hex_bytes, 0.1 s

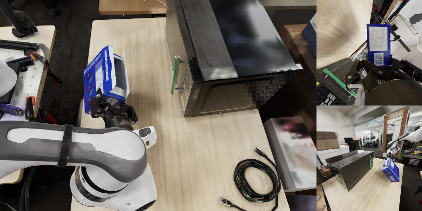R -151 547 316, -34 18 92, -70 -71 -12, 71. Camera 705, 0 89 45, 100 0 0

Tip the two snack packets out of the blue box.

84C8067558227C38A2315
